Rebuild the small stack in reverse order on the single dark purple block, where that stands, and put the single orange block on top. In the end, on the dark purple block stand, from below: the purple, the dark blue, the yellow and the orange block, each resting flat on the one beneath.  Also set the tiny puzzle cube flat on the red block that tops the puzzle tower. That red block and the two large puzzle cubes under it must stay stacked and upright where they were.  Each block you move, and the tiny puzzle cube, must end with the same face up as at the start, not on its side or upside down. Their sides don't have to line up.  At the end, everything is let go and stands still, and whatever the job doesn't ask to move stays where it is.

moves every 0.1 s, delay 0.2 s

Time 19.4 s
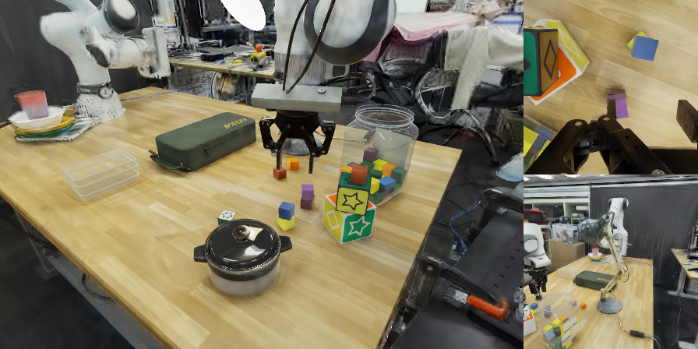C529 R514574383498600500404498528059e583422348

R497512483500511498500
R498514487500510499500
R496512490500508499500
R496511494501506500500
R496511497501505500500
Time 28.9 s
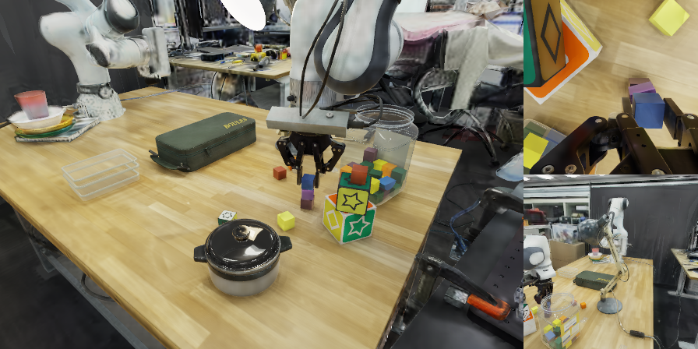C529 R524585392500600500406500534043e580428354

R500481500500500500506
R498470496500506501500
R495462492500513501500
R489464481500520501500
R484470471499525501500
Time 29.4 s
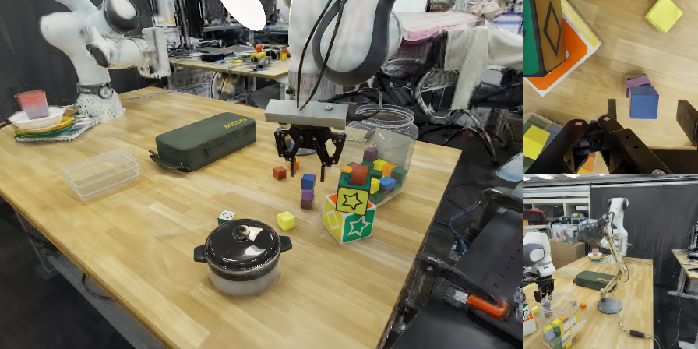C529 R523580394500600500407500537059e581425351

R481486462499527501500
R479500458499528500500
R482514460499528500500
R485522466499528500500
R490522477500521500500
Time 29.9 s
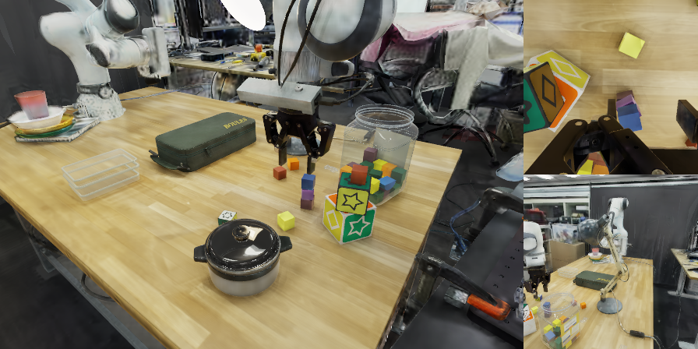C529 R515573383500600500422500562059e581422344

R492525485500519501500
R492526491500518502500
R491526493501517502500
R490524494501516502500
R490519496501512502500
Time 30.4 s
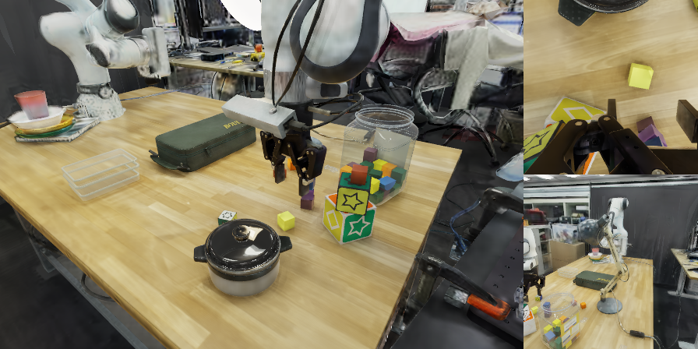C529 R513579376502600499436502577059e576424342

R491516498501509502500
R492515500501507502500
R493515501500506502500
R493516501500506502500
R493517501500506502500
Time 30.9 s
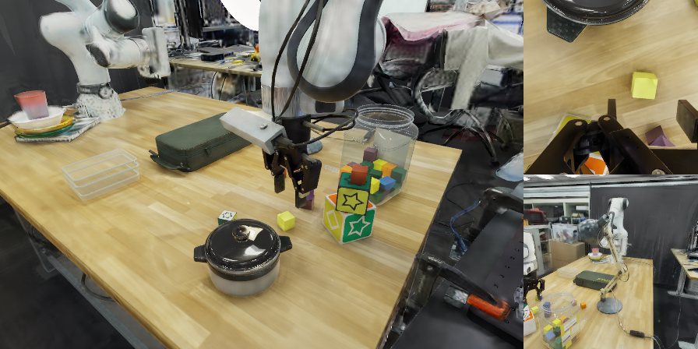C529 R512584375502600499443502582059e572427343

R494517501501506503500
R494514500501505503500
R494511500501505502500
R494508500501504502500
R494506500501504502500
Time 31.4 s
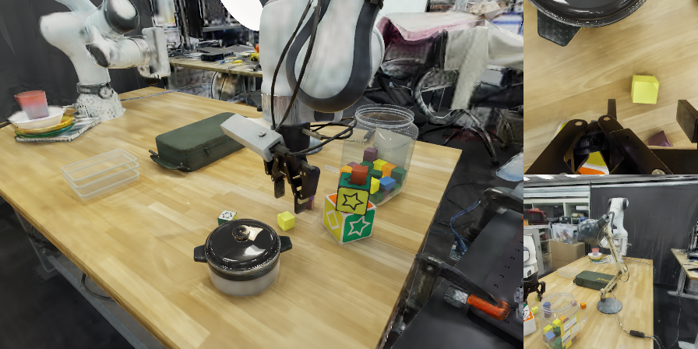C529 R512587375502600499445502584059e570429344

R494506500501504502500
R495506500501504502500
R496506499501503502500
R497505500
R498503500
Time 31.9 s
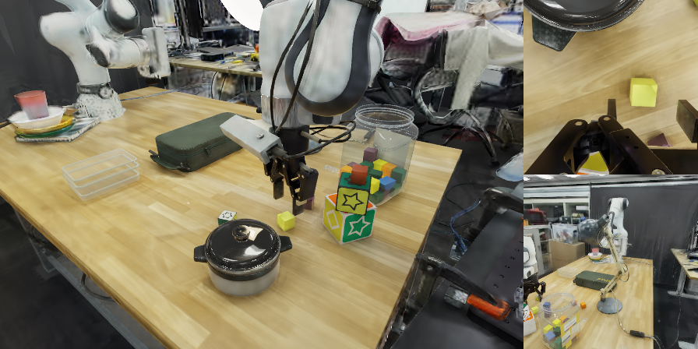C529 R511588375500600500448500585059e569430343

hold
hold
hold
hold
hold
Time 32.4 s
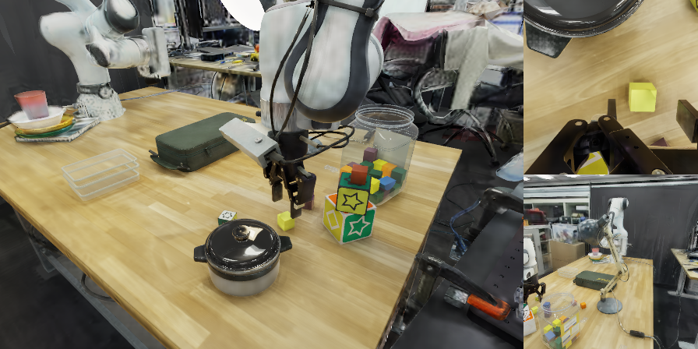C529 R511589375499600500448499586059e568431344

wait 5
R501506500
R501512500499501499500
R501517500
R500519501500502500500
R498516502
R498514502
R498513502
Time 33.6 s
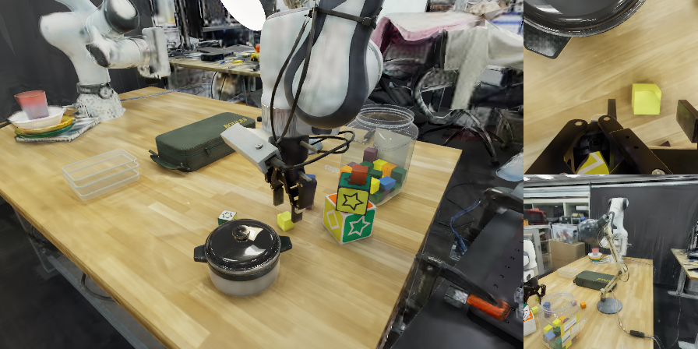C529 R511592375500600500449500586059e566433344

R498513502
R498513501
R498514501
R497511501
R497508501
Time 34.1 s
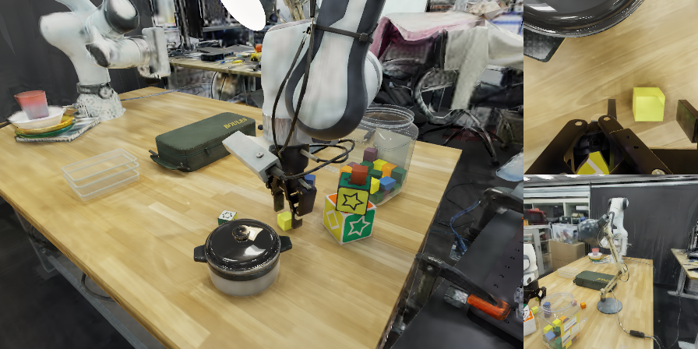C529 R512596375500600500450500586059e565435345

R497506502
R498504502
R498503502
R499503501
R499503500500500500460
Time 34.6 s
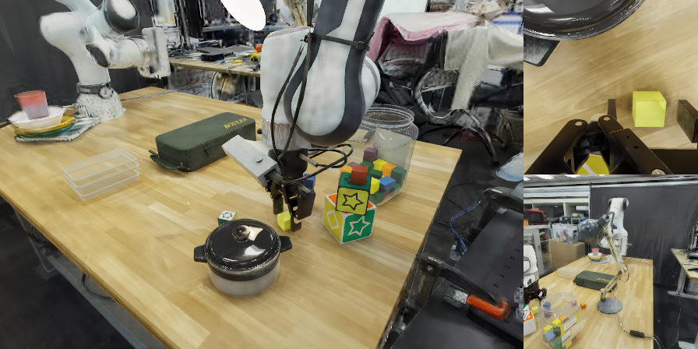C529 R511597375500600500450500587059e563436346

R500502500500500500460
R500501500500500500460
R500500500500500500460
R500499500500500500464
R500499500500500500473
